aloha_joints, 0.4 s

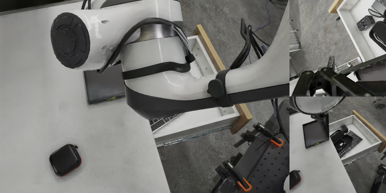R joints 21 11 2 -111 -50 109 25, 597 70 186, 24 -68 -69, -26 64 -72, 81. Camera 313 380 632, 33 -36 -87, -73 -68 0
[0.365, 0.184, 0.042, -1.938, -0.875, 1.902, 0.431, 0.99]

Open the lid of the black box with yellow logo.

[0.361, 0.144, 0.038, -1.983, -0.851, 1.912, 0.460, 1.00]
